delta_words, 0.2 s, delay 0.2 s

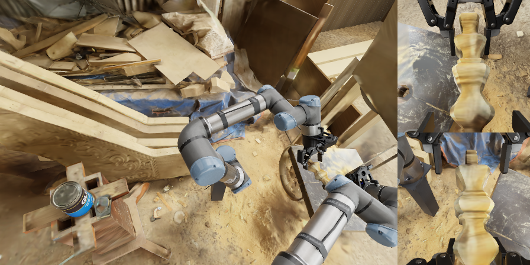R 567 849 322, -26 82 51, 89 1 45, 46. L 523 841 412, 25 82 -52, -90 0 -44, 88. Camera 1698, 0 82 58, 100 0 0

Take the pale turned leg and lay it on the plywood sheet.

R left 1 up 9 tipaway 0 close 40 L right 0 tipaway 0
